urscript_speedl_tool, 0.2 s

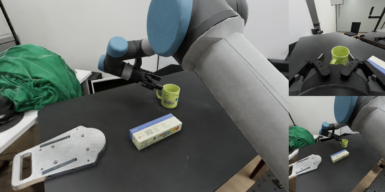R 94 364 687, 94 34 3, 3 2 -100, 85. Camera 475, 2 54 84, 100 -4 0

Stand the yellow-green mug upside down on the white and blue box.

speedl(in_tool([-0.001, 0.001, 0.004, 0.00, 0.01, 0.01]), a=5)
rq_move(0)
